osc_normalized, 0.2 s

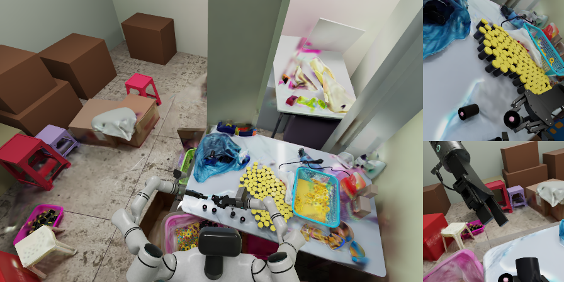R 399 -20 115, 22 86 -47, 92 -34 -20, 28. L 397 69 181, 10 -79 -60, -57 -54 62, 48. Camera -114 29 1328, 63 1 -78, 5 -100 3

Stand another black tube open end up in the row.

[0.003, 0.021, 0.021, 0.048, 0.004, -0.008, 1.00, -0.004, 0.000, 0.002, -0.020, 0.154, 0.125, -0.56]
